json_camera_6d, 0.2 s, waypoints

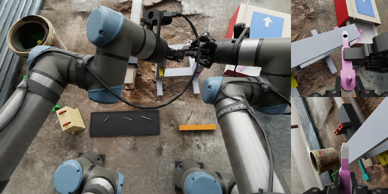R 148 -168 547, -72 -23 65, 41 62 67, 17. L 114 -137 531, 67 -1 75, 72 24 -64, 23. Camera 831, -4 -27 -96
{"right": {"position": [0.148, -0.168, 0.547], "rotation": [0.559, -0.750, 0.355, 0.409, 0.622, 0.668], "gripper": 0.017}, "left": {"position": [0.114, -0.137, 0.531], "rotation": [0.178, -0.970, -0.166, 0.725, 0.243, -0.645], "gripper": 0.023}}

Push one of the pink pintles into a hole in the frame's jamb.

{"right": {"position": [0.150, -0.169, 0.545], "rotation": [0.561, -0.749, 0.353, 0.417, 0.624, 0.661], "gripper": 0.035}, "left": {"position": [0.114, -0.137, 0.531], "rotation": [0.178, -0.970, -0.164, 0.725, 0.242, -0.645], "gripper": 0.000}}
